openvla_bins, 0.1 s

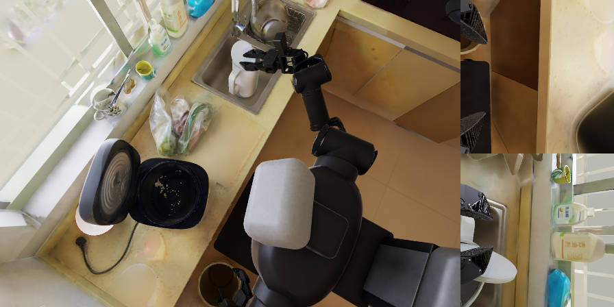R 57 -415 1011, -84 -26 49, 41 -88 24, 38. L -19 506 931, -45 -20 87, 55 -83 9, 92. Camera 1050, 0 -26 -97

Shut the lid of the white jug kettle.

130 124 130 128 128 128 102 128 128 128 128 128 128 255
